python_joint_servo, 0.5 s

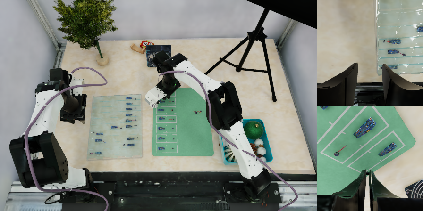R joints 36 142 128 -67 -4 -104, 438 -11 33, 6 17 -98, 64 75 16, 5. L joints 11 82 63 -56 3 10, 258 352 112, 24 -1 -97, -1 -100 1, 40. Camera -155 16 959, 49 2 -87, 0 -100 -2
right.servo_j([0.636, 2.482, 2.231, -1.162, -0.075, -1.807])
right.gripper.move(0.005)
left.servo_j([0.184, 1.435, 1.091, -0.974, 0.051, 0.182])
left.gripper.move(0.040)

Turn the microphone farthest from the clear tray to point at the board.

right.servo_j([0.631, 2.524, 2.419, -1.292, -0.079, -1.390])
right.gripper.move(0.000)
left.gripper.move(0.039)
